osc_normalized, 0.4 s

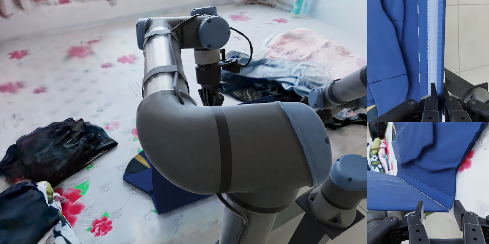R 269 -349 110, 6 86 -51, -3 -51 -86, 43. L 326 2 316, -33 4 -94, -94 8 33, 7. Camera -208 392 866, 66 -36 -66, -47 -88 0

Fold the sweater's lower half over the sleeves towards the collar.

[0.000, 0.000, 0.000, 0.000, 0.000, 0.000, 0.04, 0.145, -0.015, -0.042, 0.010, 0.112, 0.000, 1.00]
